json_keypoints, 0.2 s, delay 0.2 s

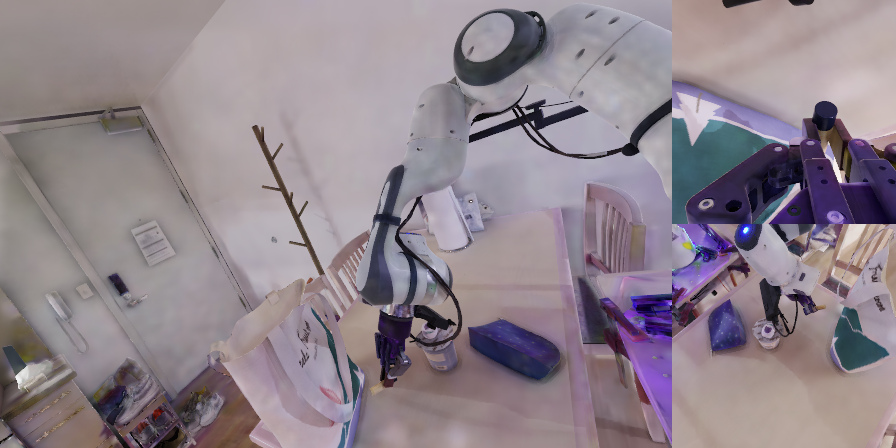R 581 103 94, 35 37 -86, -75 66 -2, 15. Camera 224 536 613, 57 -79 -23, -79 -47 -39
{"arm": {"points": [539.8, 59.2, 197.9, 594.6, 91.5, 94.6, 568.1, 115.0, 94.0]}}

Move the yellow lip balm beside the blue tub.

{"arm": {"points": [517.8, 3.0, 240.4, 566.6, 34.7, 135.0, 553.1, 49.6, 135.1]}}
